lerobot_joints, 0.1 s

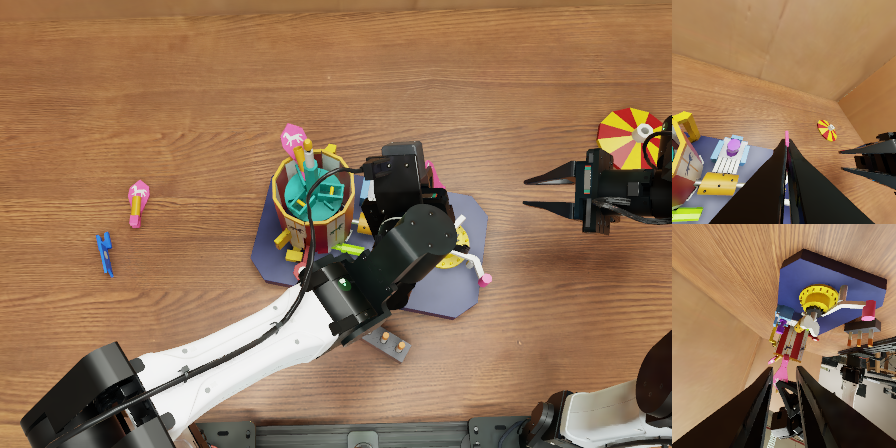R joints -22 96 73 -73 -55 63, 313 -229 189, 25 78 -58, -95 9 -29, 25. L joints -57 90 57 7 -32 -43, 323 -84 226, 86 -36 -37, -17 -88 44, 2. Camera 30 36 886, 33 -1 -94, -2 -100 0
{"right_j1.pos": -22.0, "right_j2.pos": 95.5, "right_j3.pos": 73.2, "right_j4.pos": -73.0, "right_j5.pos": -54.6, "right_j6.pos": 62.6, "right_grip.pos": 27, "left_j1.pos": -57.3, "left_j2.pos": 89.6, "left_j3.pos": 57.0, "left_j4.pos": 6.9, "left_j5.pos": -31.7, "left_j6.pos": -42.7, "left_grip.pos": 3}

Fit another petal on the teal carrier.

{"right_j1.pos": -20.2, "right_j2.pos": 92.3, "right_j3.pos": 70.1, "right_j4.pos": -68.7, "right_j5.pos": -53.3, "right_j6.pos": 59.0, "right_grip.pos": 27, "left_j1.pos": -54.7, "left_j2.pos": 84.1, "left_j3.pos": 57.4, "left_j4.pos": -1.5, "left_j5.pos": -33.2, "left_j6.pos": -35.7, "left_grip.pos": 0}
